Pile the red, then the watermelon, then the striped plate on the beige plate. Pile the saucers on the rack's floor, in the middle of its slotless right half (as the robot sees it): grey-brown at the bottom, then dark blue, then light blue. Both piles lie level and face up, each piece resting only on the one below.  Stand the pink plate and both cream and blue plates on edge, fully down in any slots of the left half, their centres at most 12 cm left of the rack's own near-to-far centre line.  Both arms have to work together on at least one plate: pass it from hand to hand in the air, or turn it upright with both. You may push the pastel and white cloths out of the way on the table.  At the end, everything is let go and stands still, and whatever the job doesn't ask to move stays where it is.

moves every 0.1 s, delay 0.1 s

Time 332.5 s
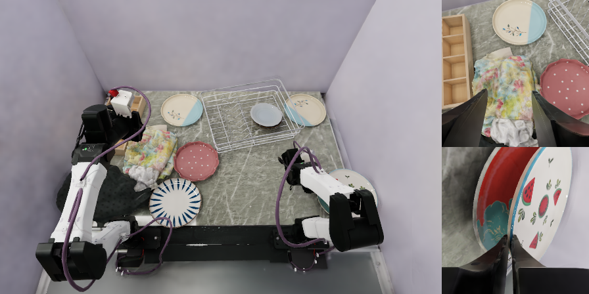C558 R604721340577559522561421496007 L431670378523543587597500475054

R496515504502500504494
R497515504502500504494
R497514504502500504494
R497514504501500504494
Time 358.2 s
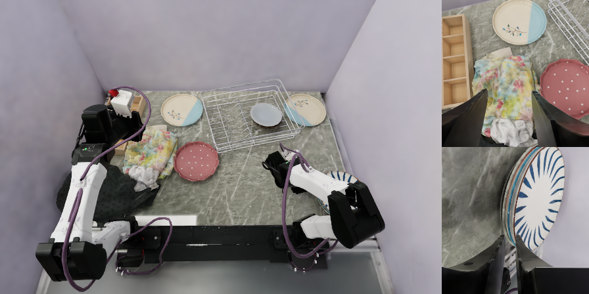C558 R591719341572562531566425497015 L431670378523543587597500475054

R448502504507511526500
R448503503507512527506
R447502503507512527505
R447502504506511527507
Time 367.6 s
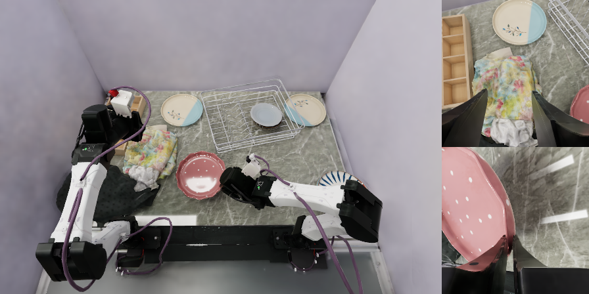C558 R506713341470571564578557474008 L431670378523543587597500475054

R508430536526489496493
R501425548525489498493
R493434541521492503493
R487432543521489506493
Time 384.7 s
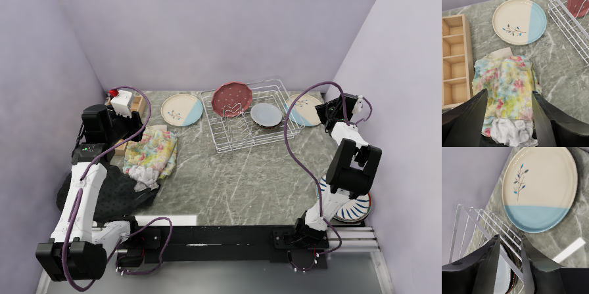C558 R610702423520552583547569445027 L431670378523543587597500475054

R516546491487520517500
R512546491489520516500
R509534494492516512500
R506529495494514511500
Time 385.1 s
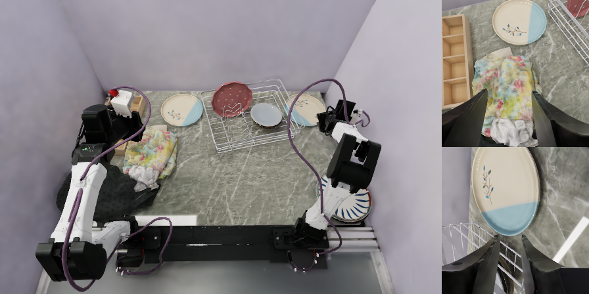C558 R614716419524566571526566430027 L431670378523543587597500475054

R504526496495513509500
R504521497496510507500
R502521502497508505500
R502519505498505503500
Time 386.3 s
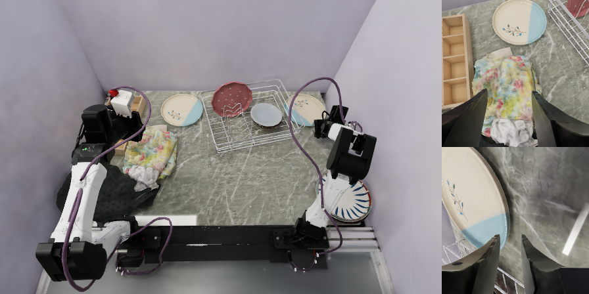C558 R615731419525575561509561421027 L431670378523543587597500475054

R500498512504501499500
R500496512504501498500
R500495511504501498500
R500496511503501499500
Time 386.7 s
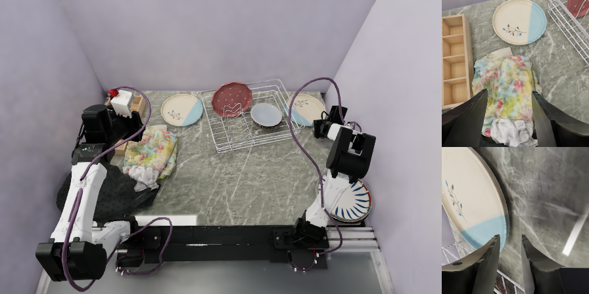C558 R615731420525575562509561422027 L431670378523543587597500475054

R500496510503501499500
R500497509503501499500
R500498506
R501499503
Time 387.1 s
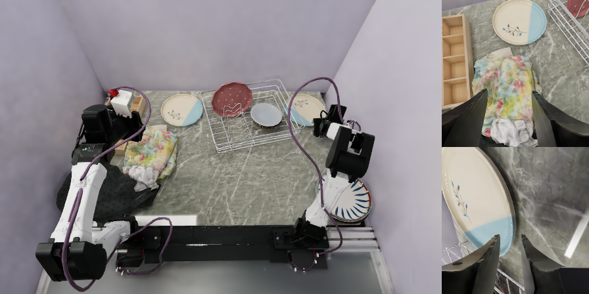C558 R615731422526573563509563423027 L431670378523543587597500475054

hold
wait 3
R500503501
R500505502499499499500
R499509505
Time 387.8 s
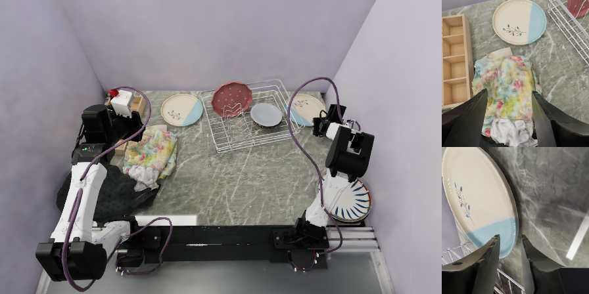C558 R615731423526573564509564424027 L431670378523543587597500475054

R499510507
R498509507
R498507507
R498505506
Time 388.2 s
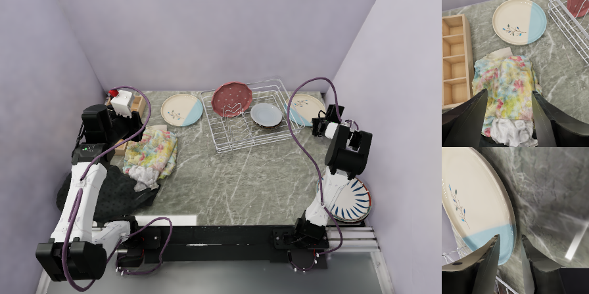C558 R615734424526573563509563423027 L431670378523543587597500475054

R499504506
R498504505
R498505505
R498504503500500500491
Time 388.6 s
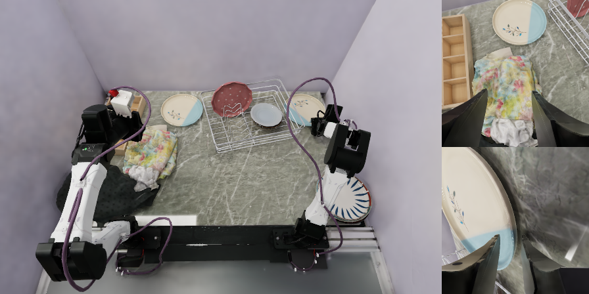C558 R615735426527573563510563423027 L431670378523543587597500475054

R498504502500500500491
R498503499499500500493
R498502499
R498501499
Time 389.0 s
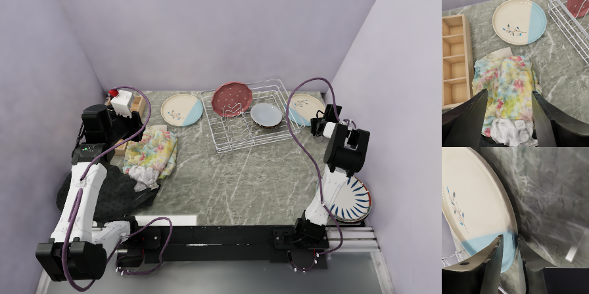C558 R615736427527573563510563423019 L431670378523543587597500475054

R498501499
R498501499500500500495
R499501499500500500495
hold
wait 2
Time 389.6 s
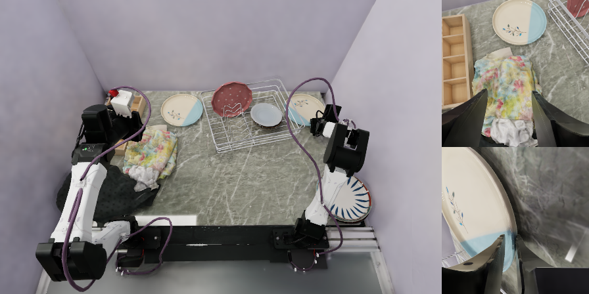C558 R615736427527573563510563423015 L431670378523543587597500475054

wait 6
R499501499500499500485
R499501499500499500485
R500499500500499500492
R500498501500499500494
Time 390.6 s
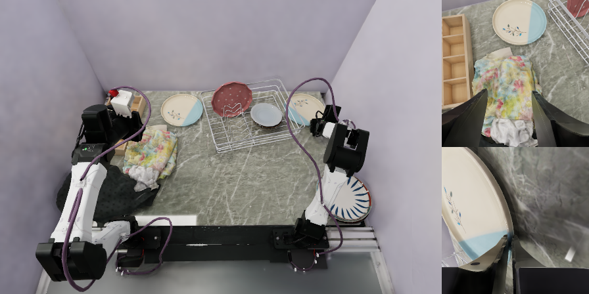C558 R615737427527573563510563423007 L431670378523543587597500475054

R500499501500499500494
R500499501500500500494
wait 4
R500499501500500500514
R500499501500500500507
R500496499500500500513
R500496495499500501505
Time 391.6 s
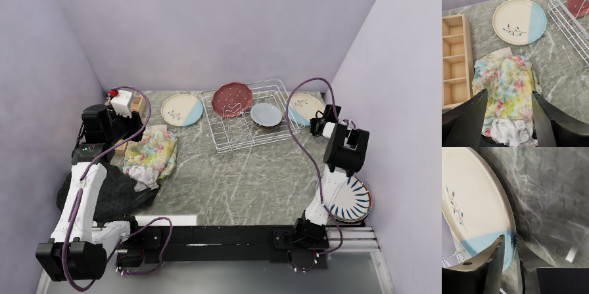C558 R615736427527572564510564424016 L431670378523543587597500475054

R501490490499500500514
R502485483499500500511
R502477476498500500508
R503472469
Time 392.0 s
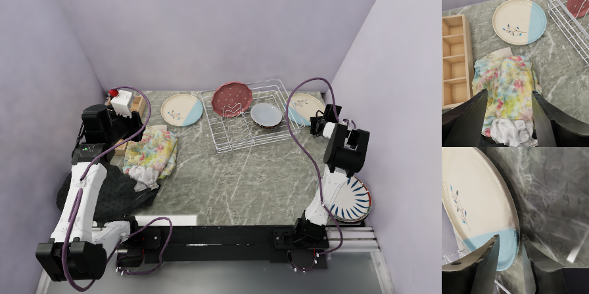C558 R614735427527572565510565424029 L431670378523543587597500475054

R503468470498500501500
R503471469
R500488479497500501500
R498505486496499501500
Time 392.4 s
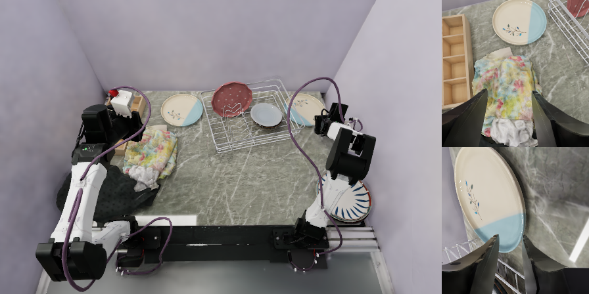C558 R615725422527570566509566426029 L431670378523543587597500475054

R497515493495499501500
R498518495495499501500
R498520496495499501500
R497521498495499501500
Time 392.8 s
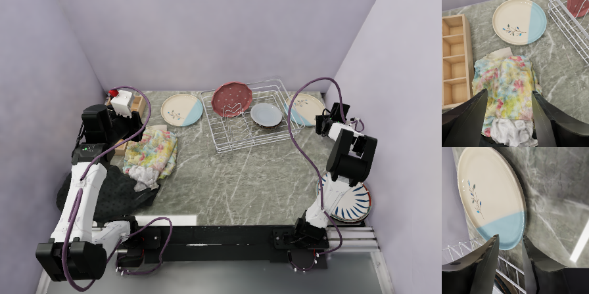C558 R616724421527570566509566426029 L431670378523543587597500475054

R498518501496500501500
R498514504
R498511505
R500506505
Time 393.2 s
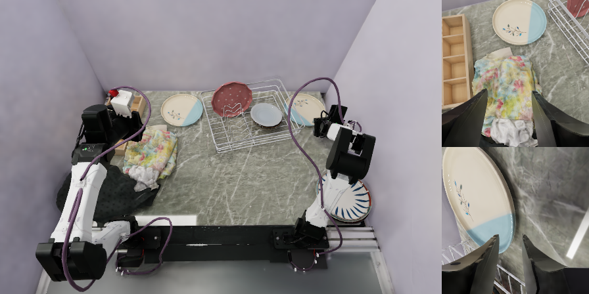C558 R615729421526573563509564423029 L431670378523543587597500475054

R501502504
R502500504
R502500504
R502500504
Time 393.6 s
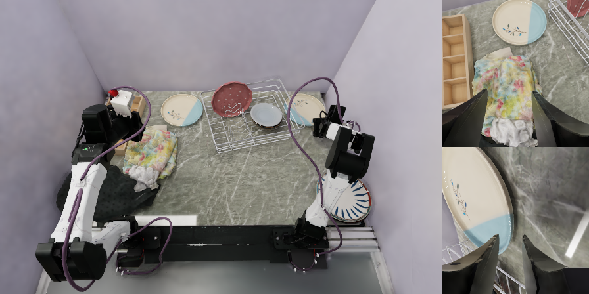C558 R614730421526573563509563423029 L431670378523543587597500475054

R501501503
R501502501
hold
hold
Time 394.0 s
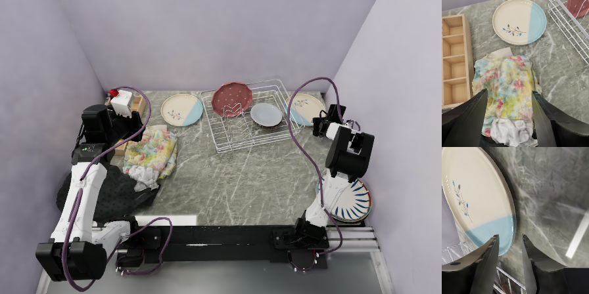C558 R614730422526573563509563423029 L431670378523543587597500475054

hold
hold
hold
hold
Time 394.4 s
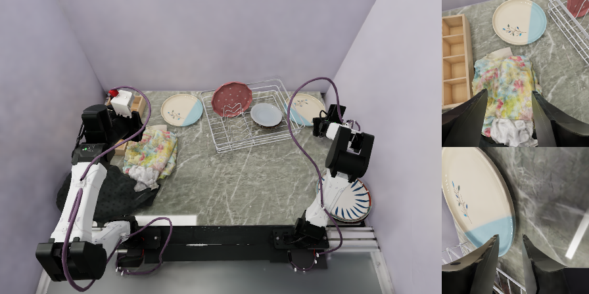C558 R615730422526573563509563423029 L431670378523543587597500475054

hold
R500502503
R499504506500499499500
R499508508
R498508509
R499507508
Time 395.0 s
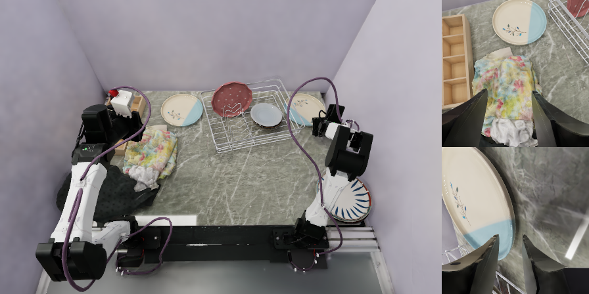C558 R615732423526573563509563423029 L431670378523543587597500475054

R500505508
R500504508
R500502507
R499503507
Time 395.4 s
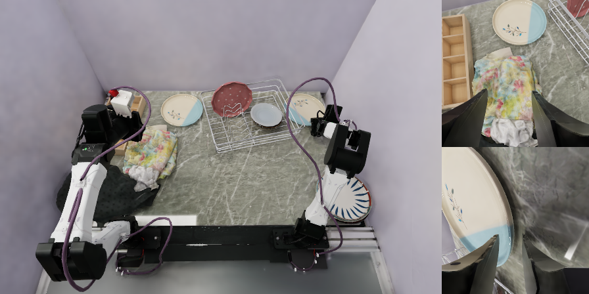C558 R614735425526573563510563423029 L431670378523543587597500475054

R499504506
R499504504500500500490
R499504501499500500490
R499504499499500500492
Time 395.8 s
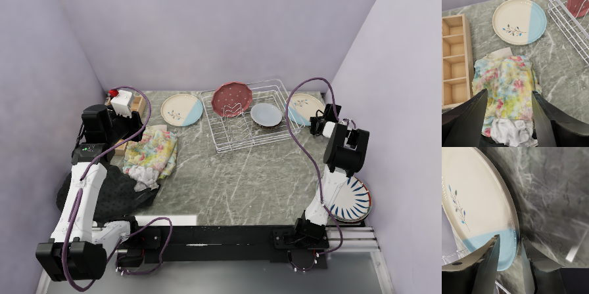C558 R614735428527572564510564424024 L431670378523543587597500475054

hold
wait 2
R500501499499500500495
R499501499499500500495
hold
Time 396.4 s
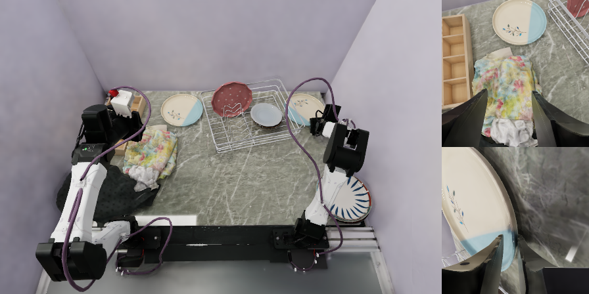C558 R614736427527572563510563423018 L431670378523543587597500475054

hold
hold
hold
R501500499500500500495
R500500499500500500495
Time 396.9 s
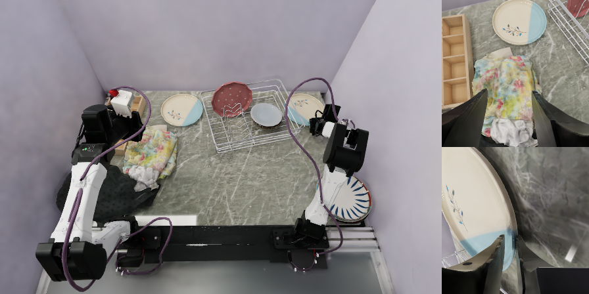C558 R614736427527573563510563423015 L431670378523543587597500475054

hold
hold
hold
hold
R500499500501500501488
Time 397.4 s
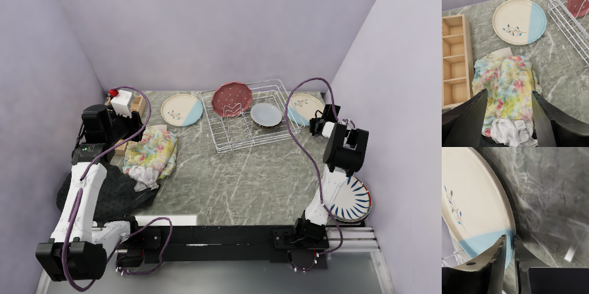C558 R614736427527573563510563423012 L431670378523543587597500475054

R500499500501500501488
R500499501501500500494
R500499501501499500494
R500499501501499500494
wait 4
R500492501
R501486500
R502472500
R503458501
R505444501
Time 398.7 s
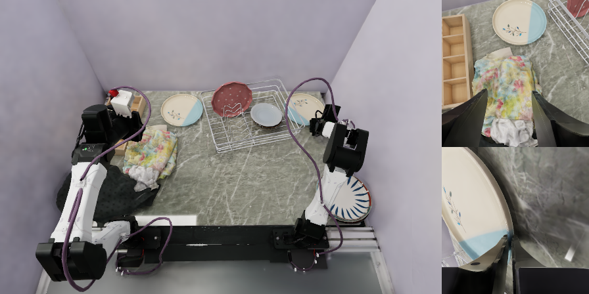C558 R614736427527574562509562422007 L431670378523543587597500475054

R507430502
R508425504504500498494
R514419512509504499494
R514426516512505498494
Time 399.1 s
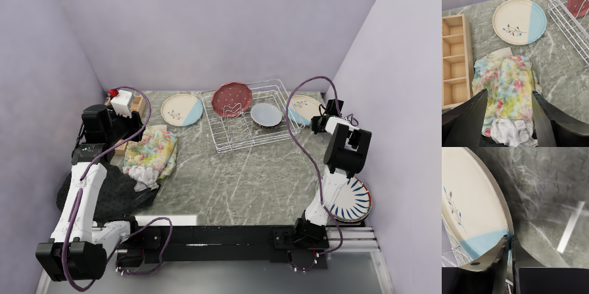C558 R614732424524579556509555417007 L431670378523543587597500475054

R513432518514504498494
R516427520516508498494
R514431519516507499494
R513431521516506498494
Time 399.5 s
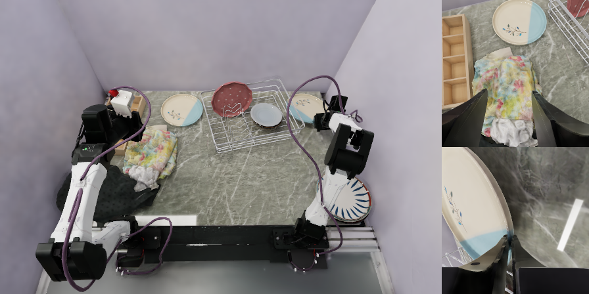C558 R616728424525580554507554416007 L431670378523543587597500475054

R515420521519507497494
R513424519518506497494
R512426518517506497494
R511430518517505497494
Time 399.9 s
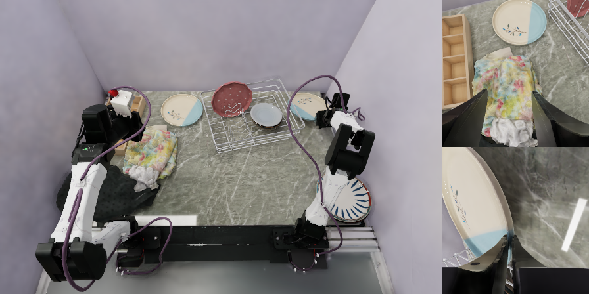C558 R617725425525580555505556417007 L431670378523543587597500475054

R514418519519506496494
R513421518519506496494
R513422517518505496494
R512426517518505496494
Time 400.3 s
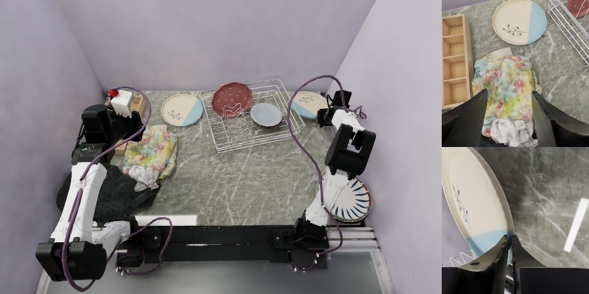C558 R618722426526579555503557418007 L431670378523543587597500475054

R511431517517504496494
R513420517519506496494
R512421517519505496494
R512424516518505496494
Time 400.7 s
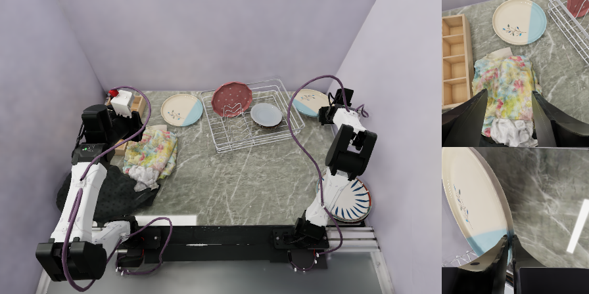C558 R619718427527578557502558419007 L431670378523543587597500475054

R510434513516504496494
R505433507515501495494
R502428502514499494494
R499416498515497493494
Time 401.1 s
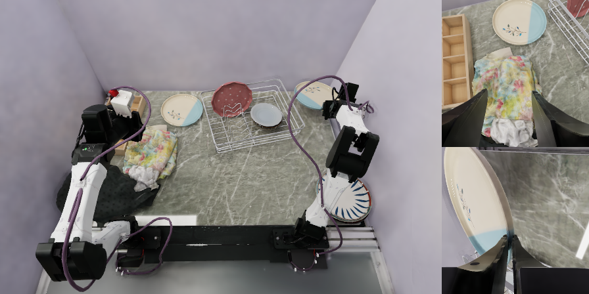C558 R620709429529574561502563423008 L431670378523543587597500475054

R500420500515497493494
R501428503514498493494
R497430500514494491494
R492431494512491490494
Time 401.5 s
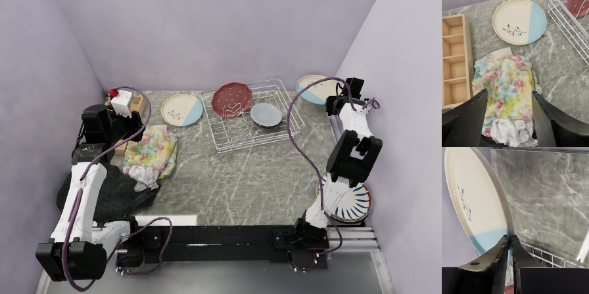C558 R619699427531570565505566425008 L431670378523543587597500475054

R486426486511487488494
R481421481511484486494
R477422478511481485494
R478434481510482486494
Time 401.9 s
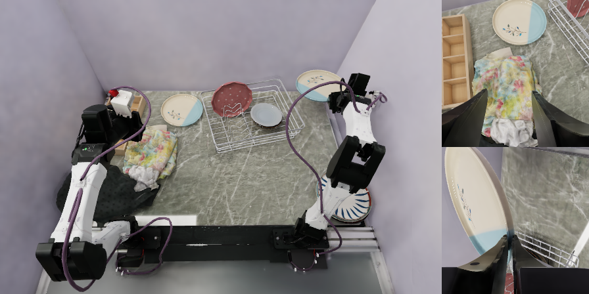C558 R617687423530566569518567428008 L431670378523543587597500475054

R474444478508481485494
R471454476506479485494
R474466480504482487494
R471467477504480486494
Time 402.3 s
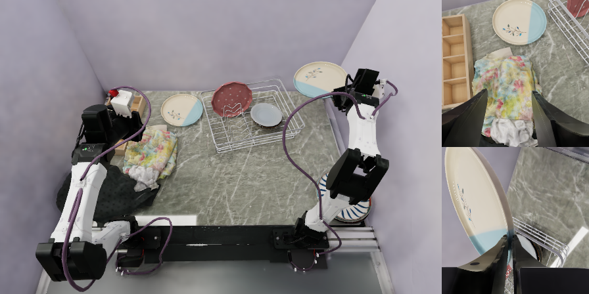C558 R613673416527560576538566435008 L431670378523543587597500475054

R470465475505478485494
R468465470505476483494
R466464466506474481494
R466465467506473481494
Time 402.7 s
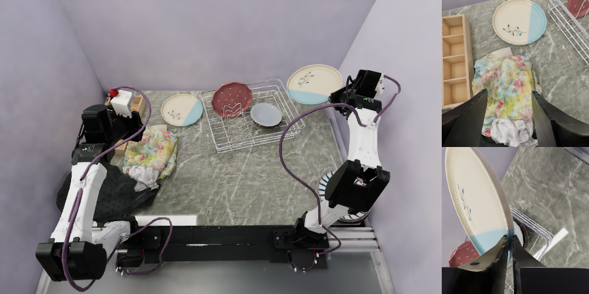C558 R607668408521558579557558442008 L431670378523543587597500475054

R466470467506473481494
R468477468505473481494 L508498499500503501500
R468485468504473481494 L516496497501506502500
R468489469503473481494 L530493495502511503500
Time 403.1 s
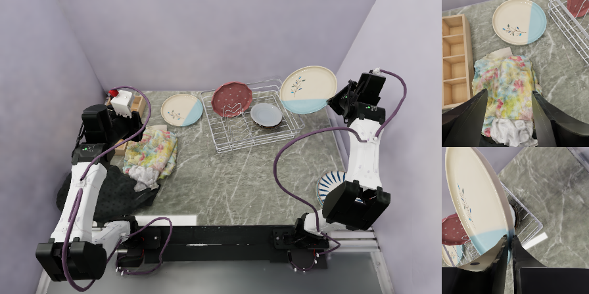C558 R600661398512554584577547458008 L431670378523543587597500474054

R468491470503473481494 L540491493503515504500
R474492480503479486494 L530491494503511504500
R476493482503480488494 L529487494504511505500
R477495484503481489494 L530484494505512506500
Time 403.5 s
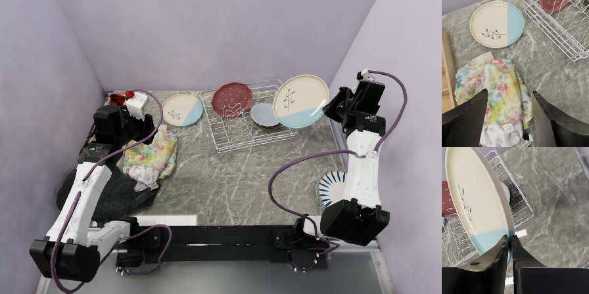C558 R593660390504553585591533475008 L443670376535543583592502460054

R477497483503481490494 L534483494505513506500
R474498480503480489494 L540484493505516506495
R472497480503479489494 L539488494504515507495
R472497482503479489494 L536491495503514507500
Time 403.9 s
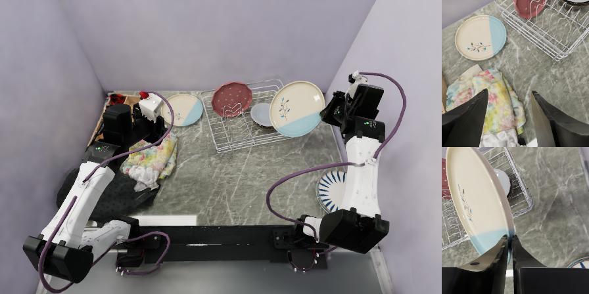C558 R589660385498553585597523488008 L455665374547541579584508446051

R471498483503479490494 L538490495504514507500
R471501483502479490494 L538489495504515507500
R472502483502480490494 L537488495504514507500
R471503483502479490494 L537488495505515507500
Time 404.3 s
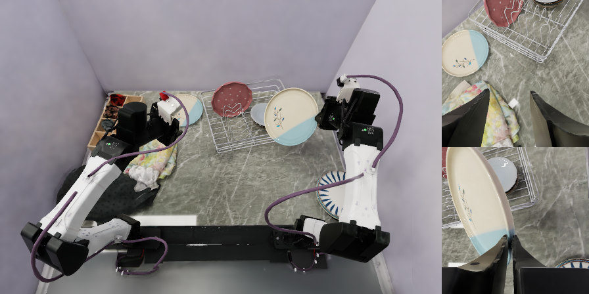C558 R583659380490553584599512504008 L468663371558541570573513433050

R471503483502479490494 L539489494505515507500
R472503485502479491494 L537490494504515507500
R471505485502479491494 L539489494504516507500
R470506486501479491494 L540489494504516507500
